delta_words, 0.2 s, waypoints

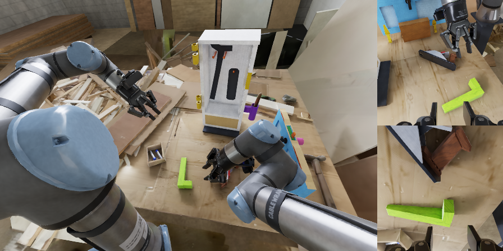R 9 608 280, -56 83 1, 4 3 -100, 46. L -185 432 463, 63 70 -33, -46 0 -89, 35. Camera 734, -8 74 67, 99 10 0

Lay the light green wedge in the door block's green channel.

R left 28 down 30 near 9 tipnear 2 cw 7 tipleft 3 close 1 L right 0 tipaway 0 open 1
